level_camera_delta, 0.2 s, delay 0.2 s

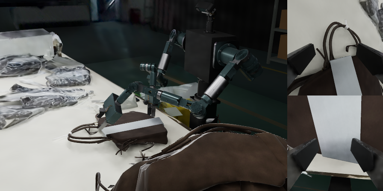R 46 775 1800, -5 97 -23, -32 20 93, 60. L -235 731 1588, -63 75 17, -19 -36 91, 80. Camera 894, 0 34 94, 100 0 0

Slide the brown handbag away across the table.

R586505536524504493499 L500500500500500500500
